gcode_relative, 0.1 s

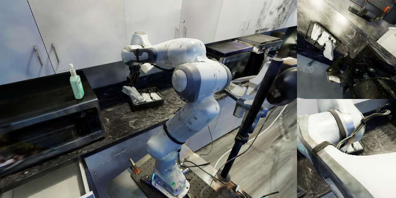R 453 -129 551, 22 4 -97, -36 93 -4, 42. Camera -302 401 1071, 61 -55 -57, -66 -75 1

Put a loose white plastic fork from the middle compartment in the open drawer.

G91 G1 X0.7 Y-19.3 Z-23.3 A-0.8 B1.0 C2.5 S37.1
